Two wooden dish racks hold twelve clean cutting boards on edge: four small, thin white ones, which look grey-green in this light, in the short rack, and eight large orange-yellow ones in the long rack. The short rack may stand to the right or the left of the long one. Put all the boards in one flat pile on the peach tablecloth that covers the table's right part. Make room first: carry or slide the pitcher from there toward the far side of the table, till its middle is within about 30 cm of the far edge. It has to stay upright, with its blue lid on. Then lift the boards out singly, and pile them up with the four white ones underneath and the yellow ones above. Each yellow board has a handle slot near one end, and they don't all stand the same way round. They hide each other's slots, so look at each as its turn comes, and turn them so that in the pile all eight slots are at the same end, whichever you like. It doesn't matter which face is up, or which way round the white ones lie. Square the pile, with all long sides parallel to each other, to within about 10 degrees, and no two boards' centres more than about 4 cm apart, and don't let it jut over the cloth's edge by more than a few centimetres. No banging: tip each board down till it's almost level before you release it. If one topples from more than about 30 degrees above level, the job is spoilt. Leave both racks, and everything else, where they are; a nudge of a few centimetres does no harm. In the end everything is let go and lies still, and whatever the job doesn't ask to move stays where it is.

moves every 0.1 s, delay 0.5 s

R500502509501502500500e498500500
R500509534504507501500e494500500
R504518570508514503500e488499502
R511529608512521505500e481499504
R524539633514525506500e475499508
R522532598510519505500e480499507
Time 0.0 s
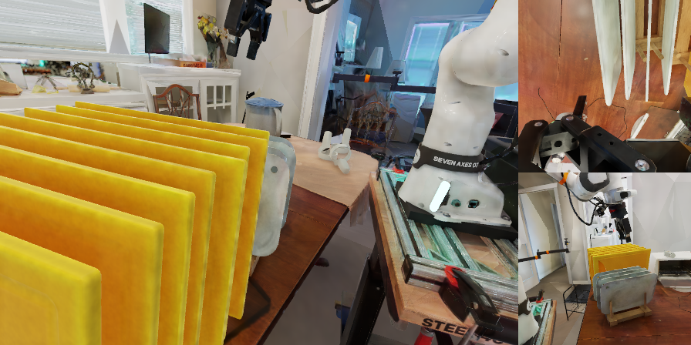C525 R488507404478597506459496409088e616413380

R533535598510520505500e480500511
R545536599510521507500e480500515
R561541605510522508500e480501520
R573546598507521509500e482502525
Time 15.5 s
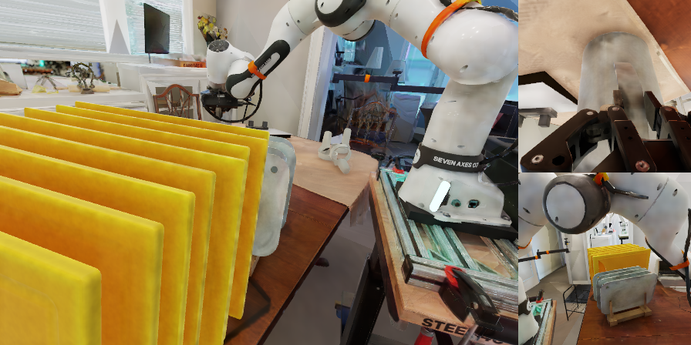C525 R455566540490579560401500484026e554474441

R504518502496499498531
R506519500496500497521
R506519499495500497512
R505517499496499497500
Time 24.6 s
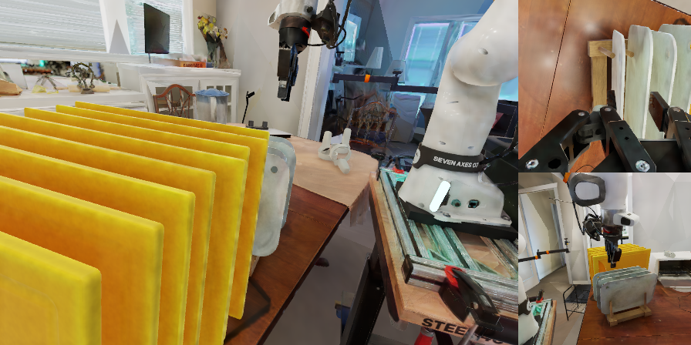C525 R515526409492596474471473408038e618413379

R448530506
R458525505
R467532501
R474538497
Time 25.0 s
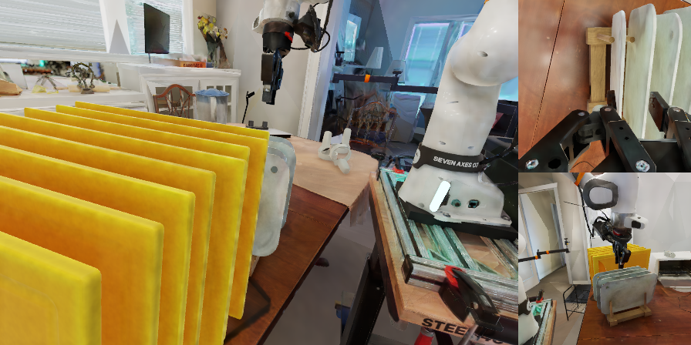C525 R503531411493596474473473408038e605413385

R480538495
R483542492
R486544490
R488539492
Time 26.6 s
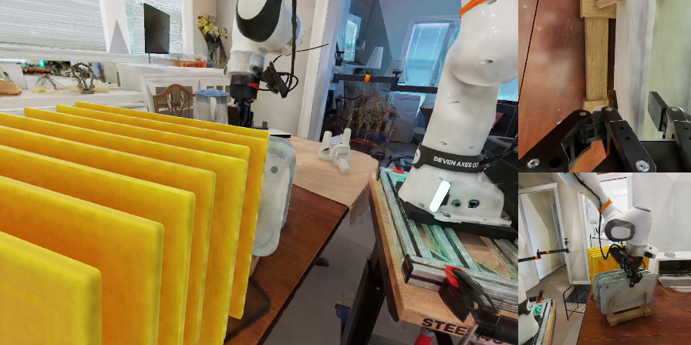C525 R488558408494596474472473408025e578420396

R500503501501501500493
R500503501
R500503501
R500503501
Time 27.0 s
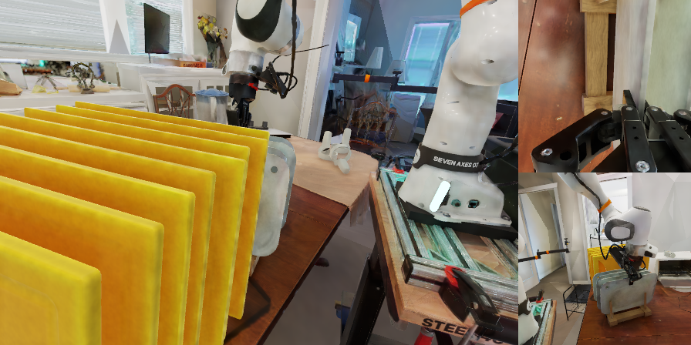C525 R487558408493596474473474407006e580419396

R500503501
R500498502
R500493503
R502473508
R503453514
R506431519
R510416522
R512432518
R515435518
R516438518501501497493
R515453515501501496493
R513467512501501496493
R512481509501501496493
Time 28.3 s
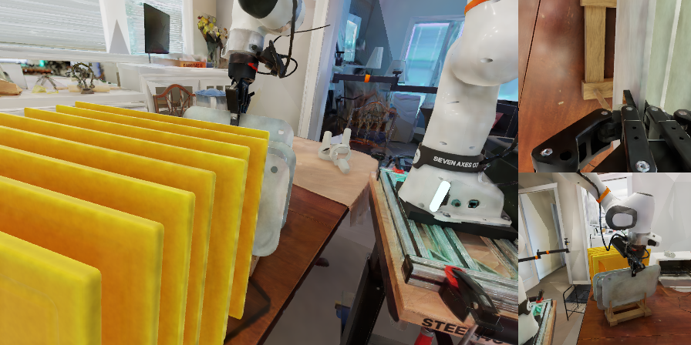C525 R485541412490596474474473408006e586417393

R511489507501501496493
R510491507501501496493
R510491507501501496493
R508491506501501497493
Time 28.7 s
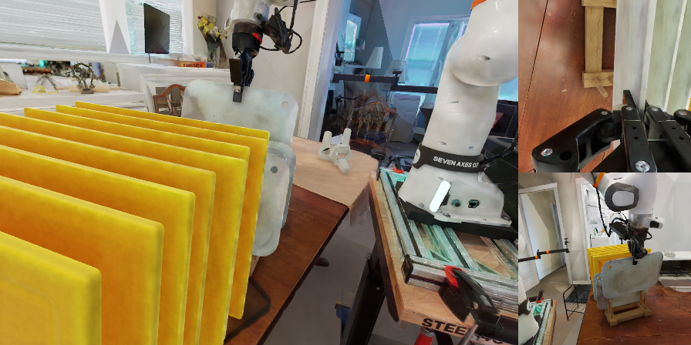C525 R487529415490596474474472407006e593414391

R505492504
R503494502
R501497500
hold
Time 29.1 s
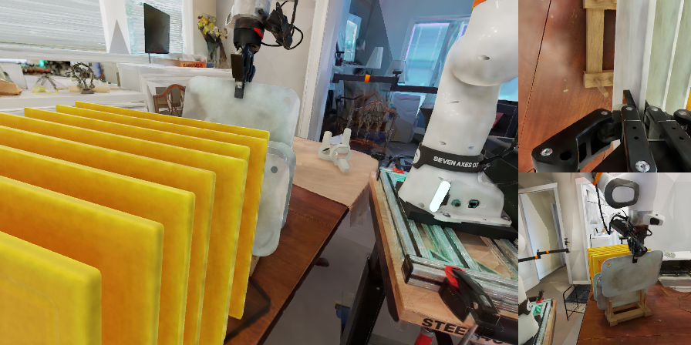C525 R488528415492596475474473407006e595414390

hold
hold
hold
hold
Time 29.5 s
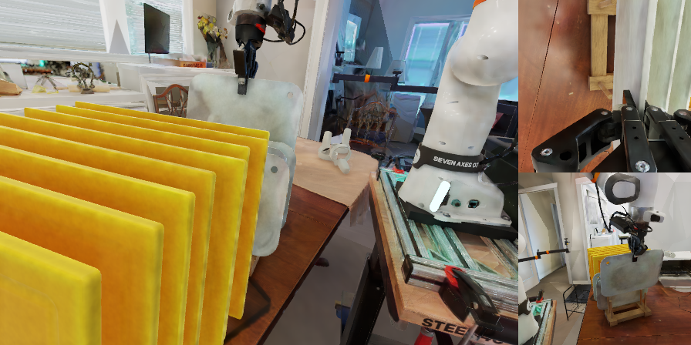C525 R490525417493597475472474407006e596414390

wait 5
R503502514504502498493
R506503530509504497493
R508502543513505496493
R504501537511505498493
R501505539511505498493
R499509541513506498493
R498514546515507497493
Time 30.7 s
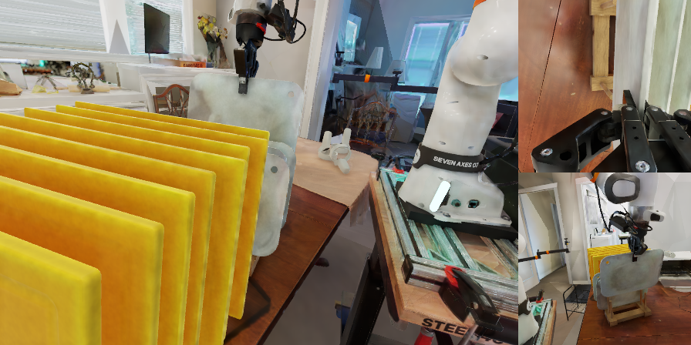C525 R490525418494597477472477407006e596414390

R496512536511505498493
R495516536511505498493
R495518539512505497493
R496521544514506497493
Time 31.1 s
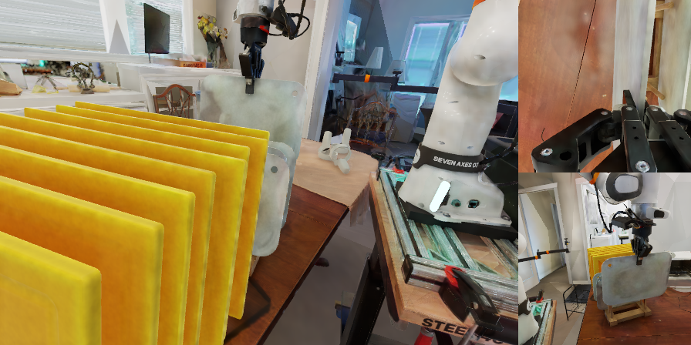C525 R495527431500600491466491406006e595414391

R494517535511505498493
R494519536511505498493
R494520538511505497493
R495522543513505496493
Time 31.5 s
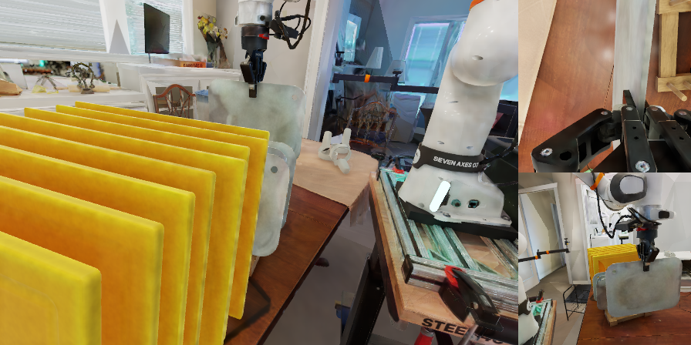C525 R497531441505600504461505408006e592415393

R493519535510504497493
R493521536510504497493
R493522538511505496493
R495524543513505495493
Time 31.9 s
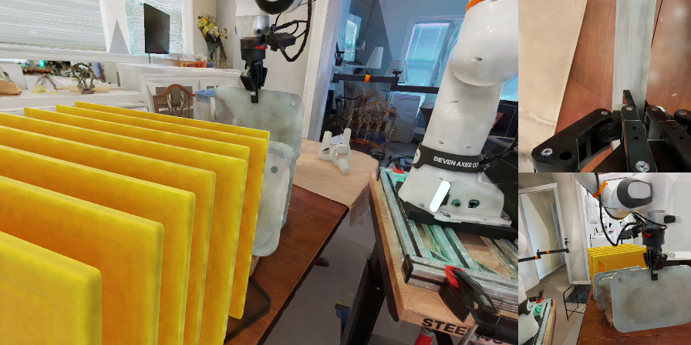C525 R499535451510598514457517412006e588416396

R494520534510504496493
R495521534510504495493
R495522536511504494493
R497523540513505492493
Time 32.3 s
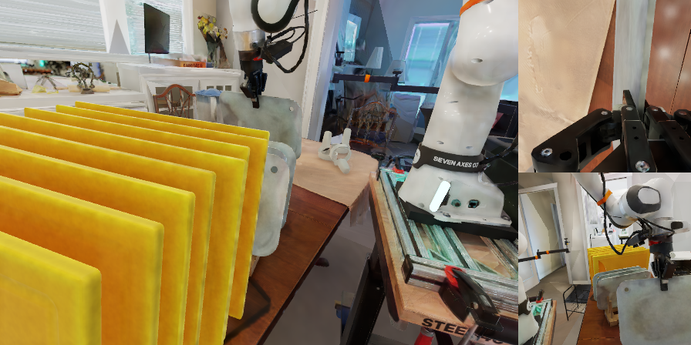C525 R500541461517595524453530417006e583419400

R497519531510504493493
R497521531510504492493
R498521534511504491493
R499523539513505490493
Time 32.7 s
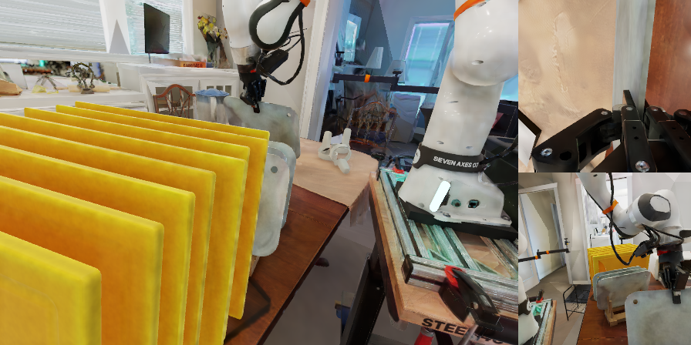C525 R501547474524590535450543424006e575424406

R498519531510504491493
R498522532510504491493
R498523534511504490493
R500525539513504488493
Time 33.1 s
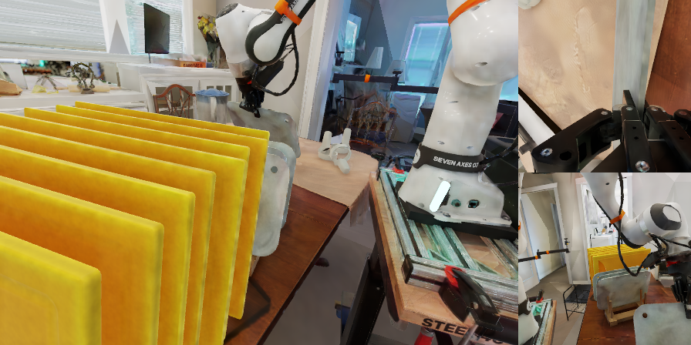C525 R503553484532584543450554432006e568429410

R498520530511503490493
R499525529511503489493
R500527530512503488493
R502530532514503487493
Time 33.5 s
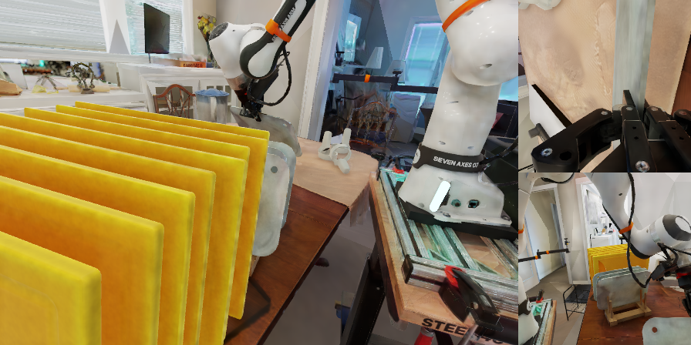C525 R504559494541577549451564441006e560437414

R504537529515502486493
R506543524515500485493
R506543518515499485493
R503541513514499486493
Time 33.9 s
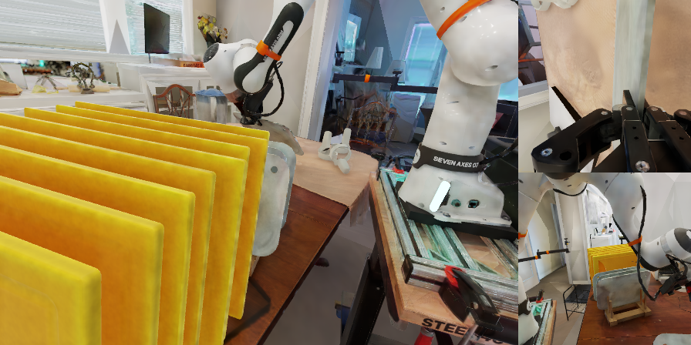C525 R506565504550567554455574450006e552447417

R501535510512499488493
R498528508510499490493
R498521508508498491493
R498515507507498492493
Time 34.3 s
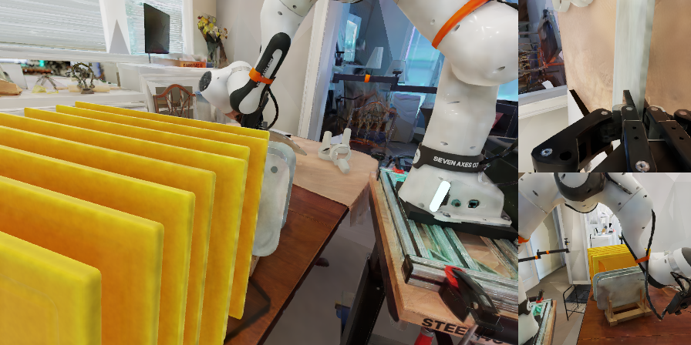C525 R509575511558555560462584460006e544459418

R499512505506499493493
R500510503505499494493
R500510502504499494493
R500510501504499494493
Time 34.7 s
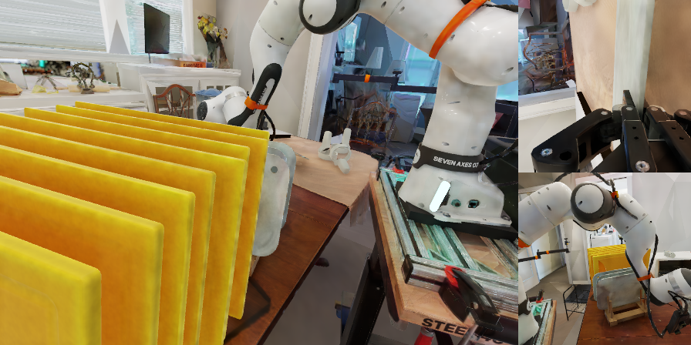C525 R511587513563542565471591470006e538475418

R501511500504499495493
R501511500503499495493
R501510500503499496493
R501508499502499496493
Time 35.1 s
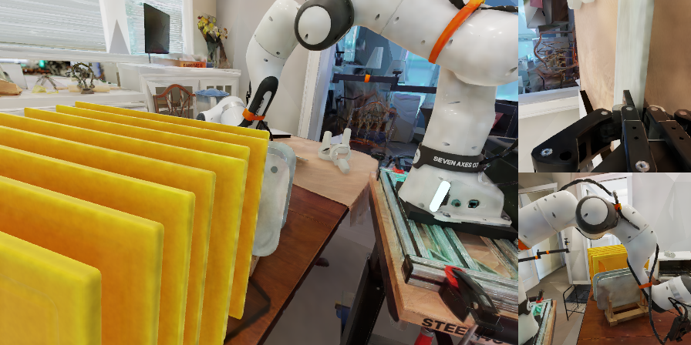C525 R510590514564538567474593473006e536481418

R501506499501499497493
R501505498501499497493
R501504498
R501504498
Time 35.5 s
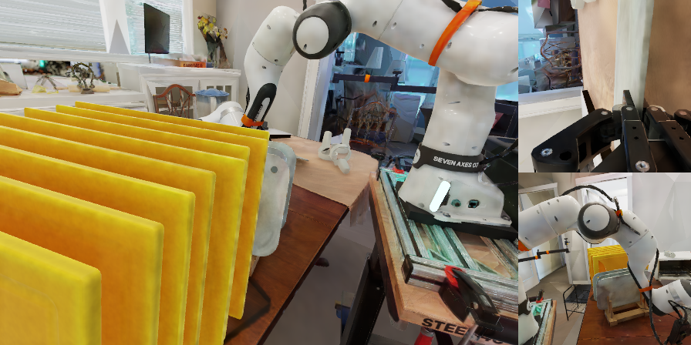C525 R510592515565534568476594476006e536485418

R501504498
R501503499
R501501499
hold
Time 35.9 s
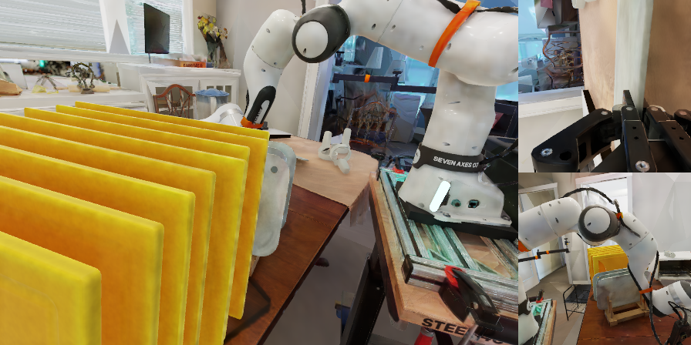C525 R510592515566533568477594477006e535487417

hold
hold
hold
R501499500499500500531
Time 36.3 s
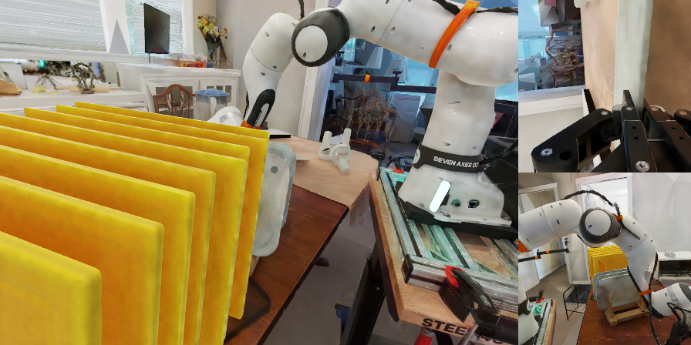C525 R510593515566531569479595477006e535488417

R501499500499500500531
R501499500499500500531
R501500499499500500521
R500501498499500500511
R500501498
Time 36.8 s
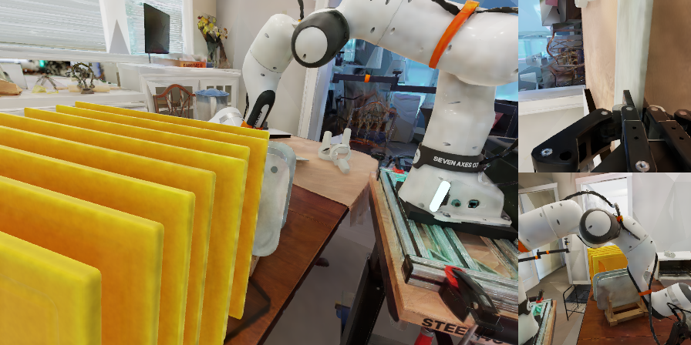C525 R510593515566531569479595477007e535489417

R500501498
R500501498
R500501498
R500501498
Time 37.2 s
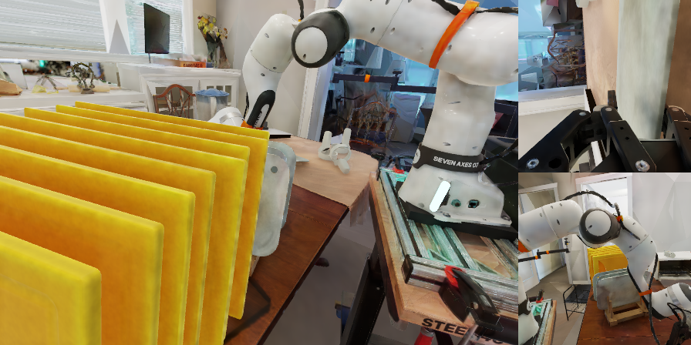C525 R511593515566530569479595478037e535489417

R500501498
R500501498
R500501498
R499509497495500505500
R499517497490500509500
R498520496487500512500
R499519497485501514500
R495514492487501512500
R491511486490501509500
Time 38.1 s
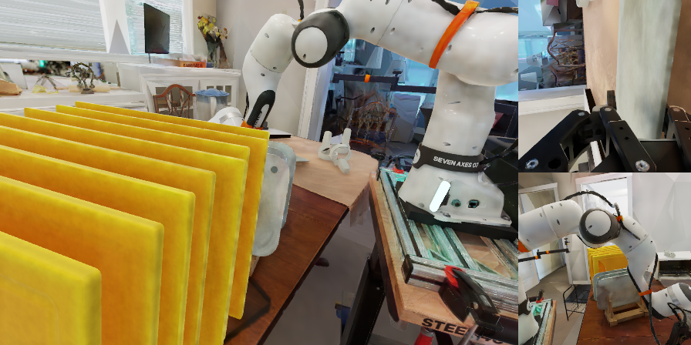C525 R510593515566531569480595477038e535488417

R486508481493501507500
R483507477494501505500
R481492476490501509500
R480476476487500512500
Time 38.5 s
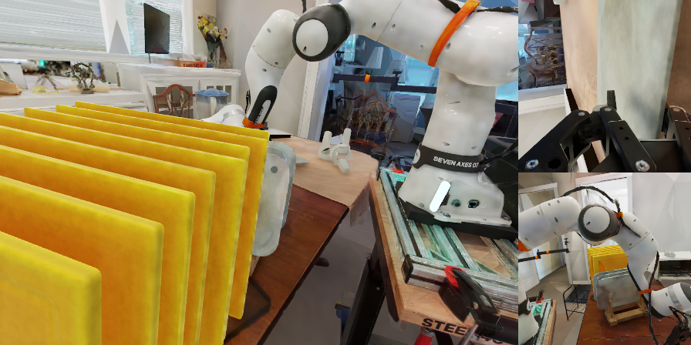C525 R509598514561544565470590467038e536485419

R487461467485498514500
R497451457484497514500
R509452445483495515500
R516455436482494515500
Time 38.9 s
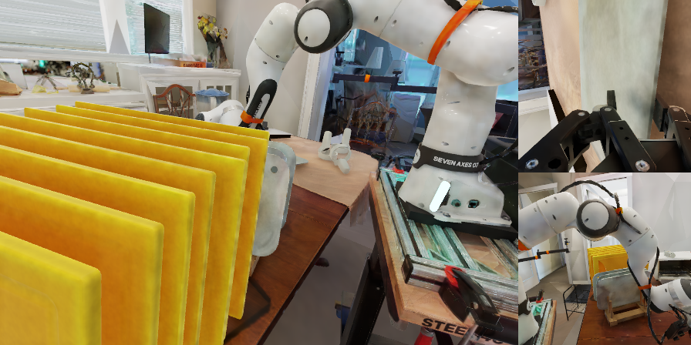C525 R504600508559552562465586462038e538479419

R521459431481494515500
R523460430481494514500
R523460431481493514500
R522459433481493514500
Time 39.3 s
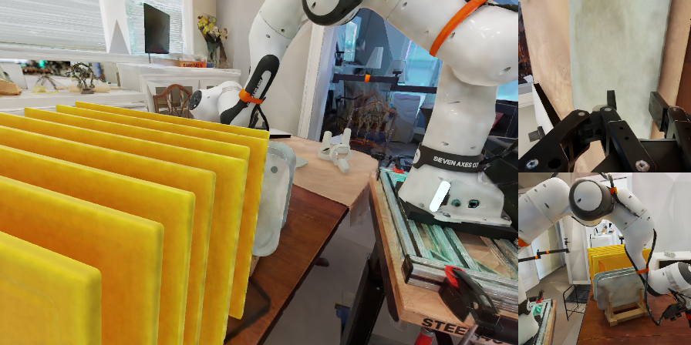C525 R497589500551564558458577452038e541467417

R520458435481493514500
R519457436481493514500
R517457438481493514500
R516456439481494514500
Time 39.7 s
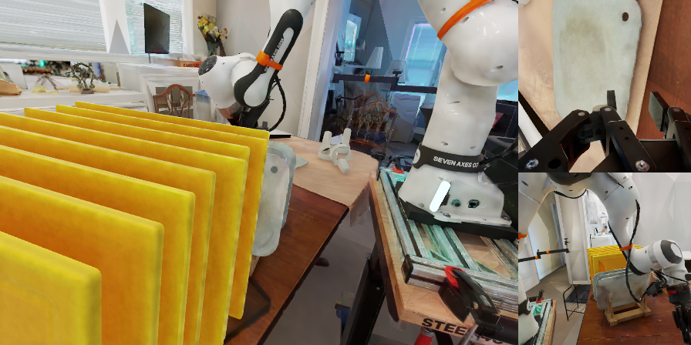C525 R499576481539578549454562437038e553443412

R515456440482494513500
R513455442482493513500
R512455443483493513500
R510454444483493513500
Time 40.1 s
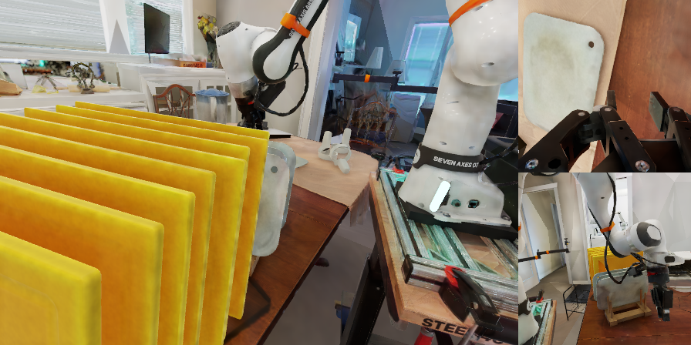C525 R503565460525590536453544423038e569427405

R510454445483494513500
R510454444483494512500
R510453442482494510500
R510452440482494509500
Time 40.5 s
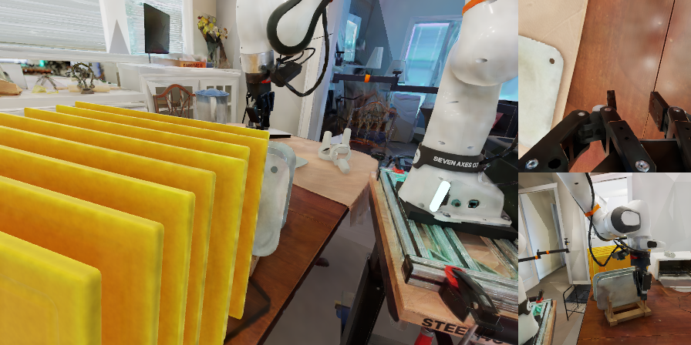C525 R507551437513598515457519412038e588417395

R507461452485495508500
R505471465488497507500
R503480477490498505500
R501487484492499504500
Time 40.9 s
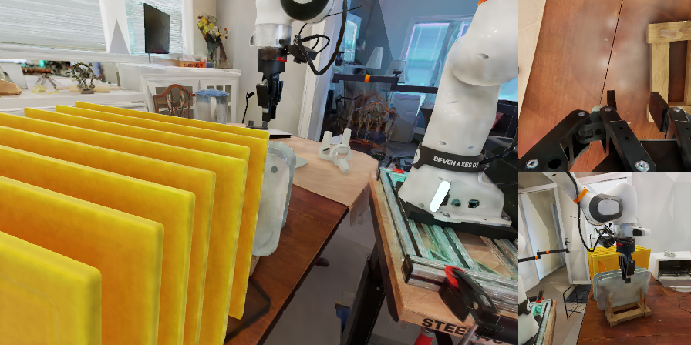C525 R509541421503600500462501407038e602413386

R499489489493500503500
R497490491494501503500
R496490493494501503500
R496490493495501503500
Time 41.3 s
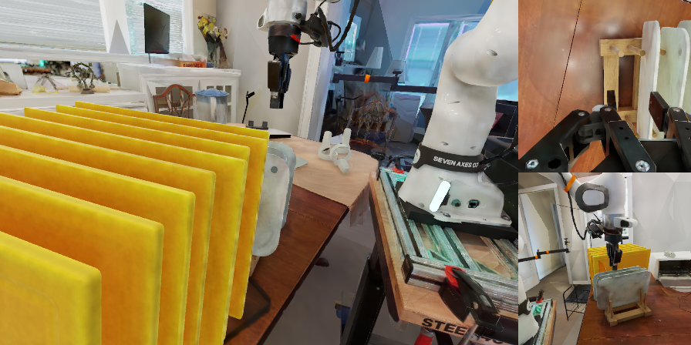C525 R512531405497599486469486406038e615413380

R496490494495501503500
R496489494495501503500
R496490497496502503500
R495491500497502502500
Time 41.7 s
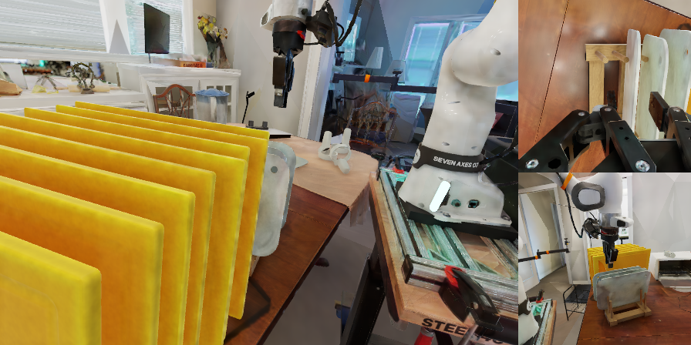C525 R513529401496598480472480406038e618413380

R495492502497503502500
R495493502497503502500
R495493502497503502500
R494493503497502502500
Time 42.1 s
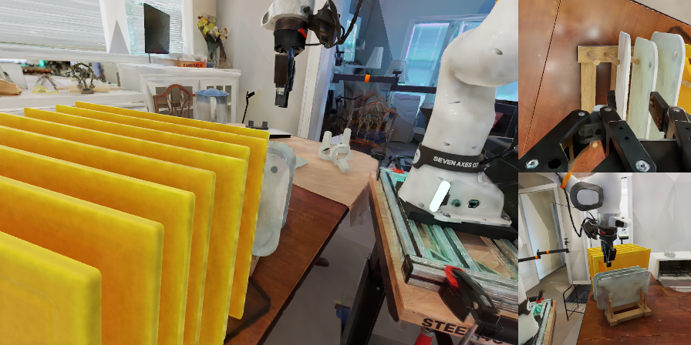C525 R513529398495597478474477406038e620413380

R495493503498502502500
R495495502
R496496500
R497498500
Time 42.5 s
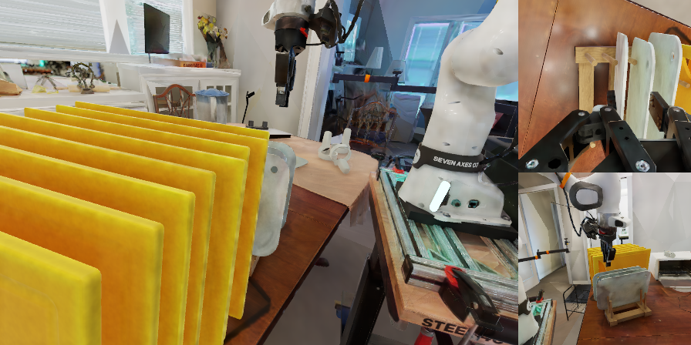C525 R513528397495597477473476407038e620413380

R498499500
hold
hold
hold
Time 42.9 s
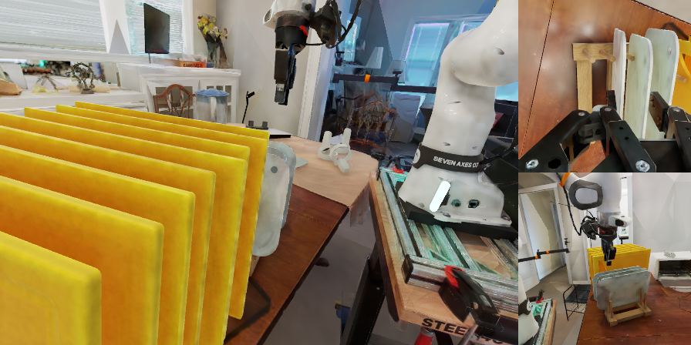C525 R513527398493597475472474408038e621413380

hold
R486506503
R472511505
R465514506
R456521507
R451526508
R453526507
R453530506
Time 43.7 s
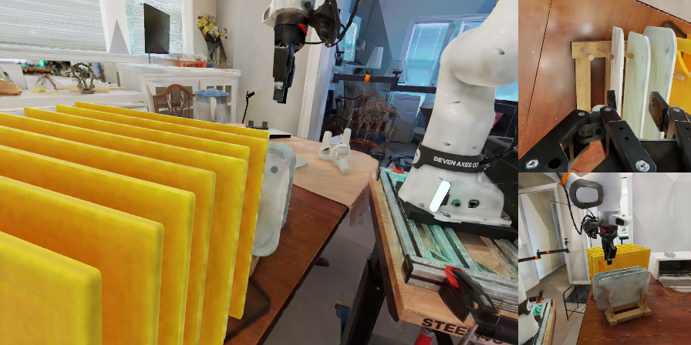C525 R511526398493596475472474408038e618413381

R453533504
R463527502
R470534497
R477540494
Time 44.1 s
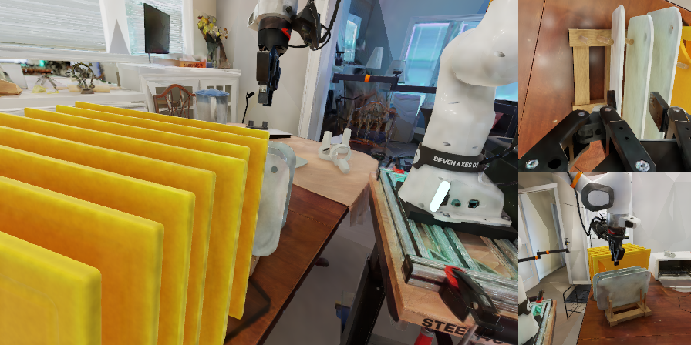C525 R502529400493596474472473408038e609413384

R481540493
R486545490
R488547489
R490542490
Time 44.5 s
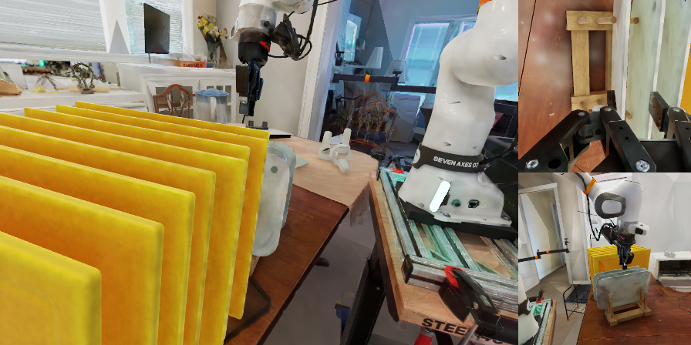C525 R491538401494596474471473408038e594414389

R492537492
R494527494
R494519496
R495511498
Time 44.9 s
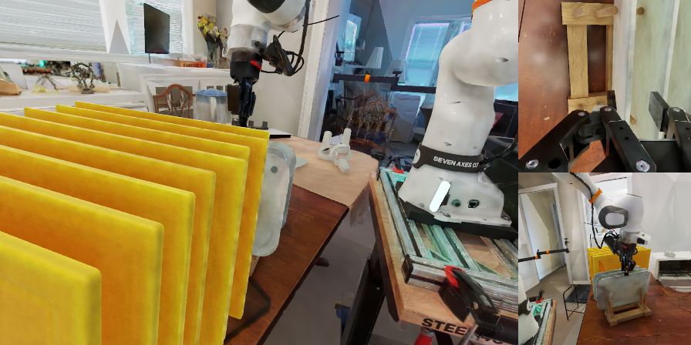C525 R489547399495596474471473408038e587416391

R495506499502499503500
R495504499502499503462
R495504499502500502462
R495504499501500502465
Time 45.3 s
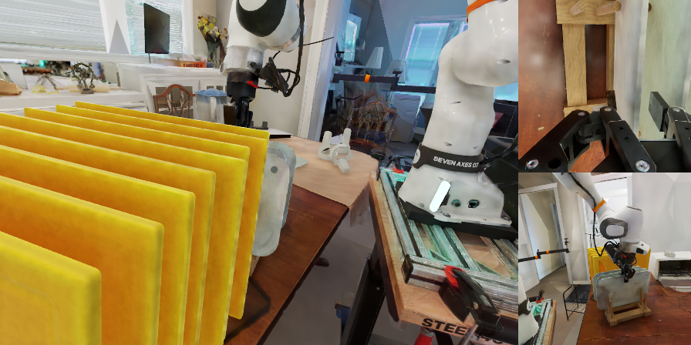C525 R488557397495596474471473408038e580419392

R497504499501500502475
R499504499501500501486
R500503500500500501493
R500502500500500501493
